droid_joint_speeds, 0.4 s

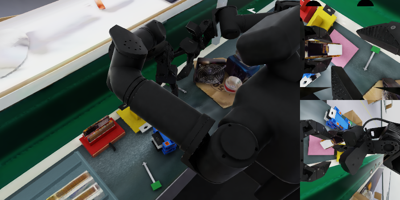R joints -56 -67 69 -111 -50 15 48, 422 -73 153, 1 83 -55, 100 -1 0, 75. L joints 76 169 68 -80 144 72 37, 376 -1 82, -5 6 -100, -82 -57 1, 52. Camera -56 497 862, 47 -44 -77, -69 -73 0

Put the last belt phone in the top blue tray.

[0.00, 0.00, 0.00, 0.00, 0.00, 0.00, 0.00, 0.31, 0.31, -0.96, 0.64, -1.06, -1.12, -0.07, -0.85, 0.64]
